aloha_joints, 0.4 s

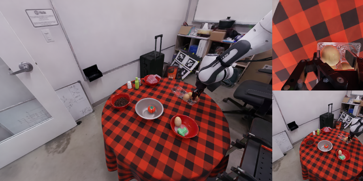R joints -37 47 4 -110 -8 155 -18, 510 -307 47, -2 2 -100, 14 99 2, 58. Camera 359 437 644, 59 -51 -63, -68 -73 -5
[-0.642, 0.815, 0.077, -1.917, -0.140, 2.706, -0.317, 0.70]

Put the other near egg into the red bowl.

[-0.623, 0.826, 0.057, -1.913, -0.144, 2.737, -0.308, 0.21]
